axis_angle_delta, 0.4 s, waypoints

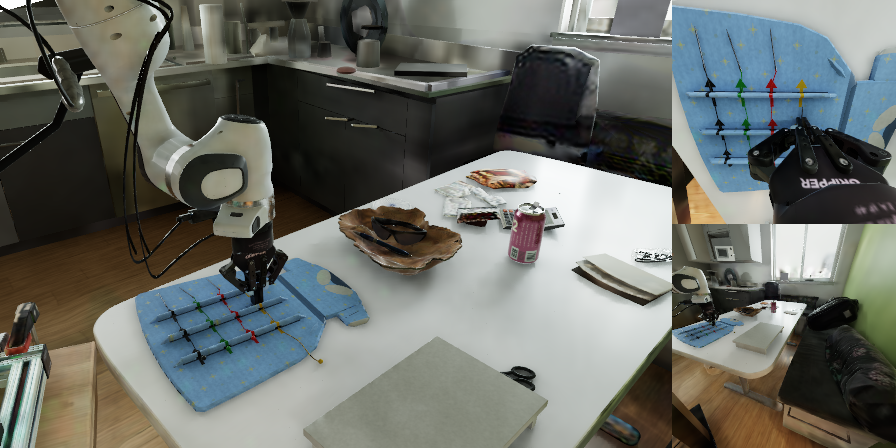R 427 307 20, 0 1 -100, 98 21 0, 8. Camera 277 -510 572, 32 84 -44, 93 -36 0

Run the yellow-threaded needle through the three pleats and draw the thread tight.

position: -0.3 0.0 0.2; rotation: -0.99 0.11 0.01 0.7; gripper: 0.0
